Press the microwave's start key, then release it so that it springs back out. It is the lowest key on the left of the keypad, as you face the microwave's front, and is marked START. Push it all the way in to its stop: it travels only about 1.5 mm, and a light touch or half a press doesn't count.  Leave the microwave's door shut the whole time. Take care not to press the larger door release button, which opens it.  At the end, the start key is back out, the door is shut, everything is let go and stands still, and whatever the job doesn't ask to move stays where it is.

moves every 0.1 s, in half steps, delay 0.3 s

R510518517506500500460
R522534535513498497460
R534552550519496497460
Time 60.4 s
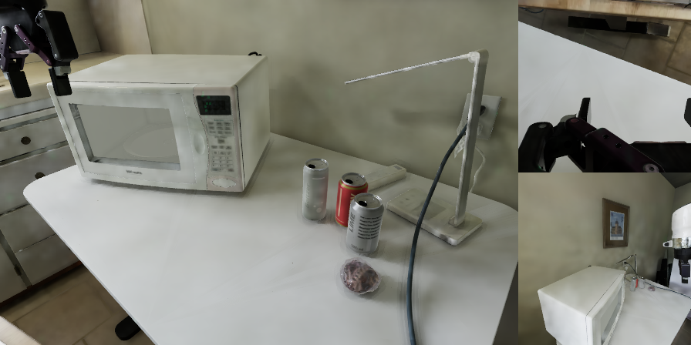C530 R421534364505598482408511537088e390459260

R540564558522496495460
R547566558522496495460
R551566559522496495460
R553564559522496494460
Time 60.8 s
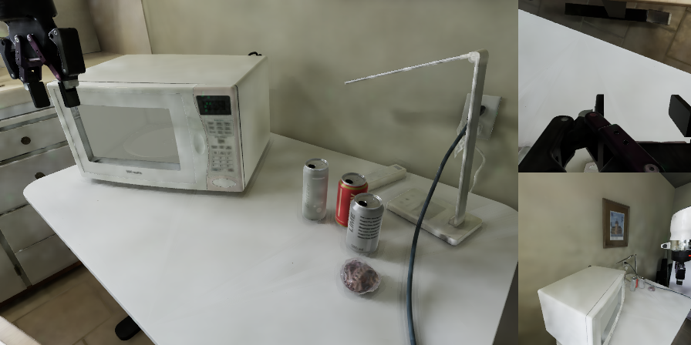C530 R423539369506599489408510537060e391459261

R553562559522496494465
R553562559522494494475
R554564560523494492485
R553562557522494494495
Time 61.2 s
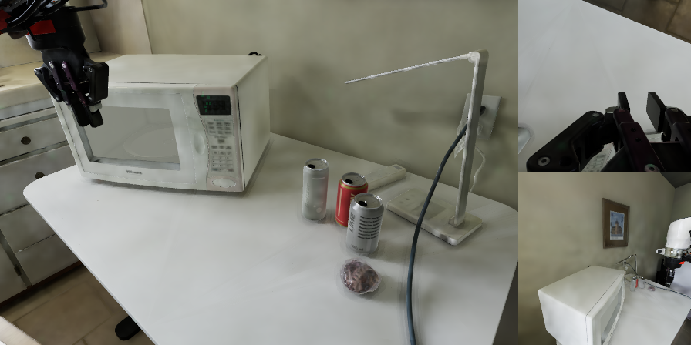C530 R428549378508600501408507537020e392457265

R553564559522494494500
R554564560522494494500
R553564559520494493500
R554566562521494491500
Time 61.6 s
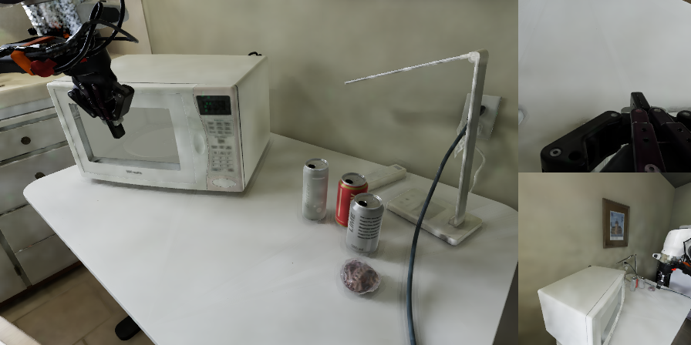C530 R434558387510599513407505536000e394454271

R553566564521494491500
R552566563520494493500
R552568563520494493500
R553570566522494494500
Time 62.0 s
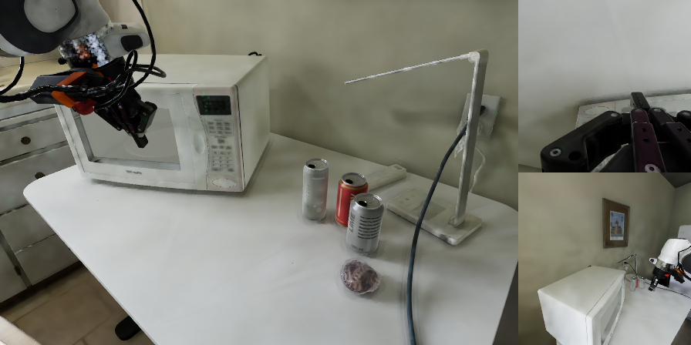C530 R440566395513596524407503535000e398451280

R553568566522494494500
R553570566522494494500
R552570568520494493500
R548564571520494495500
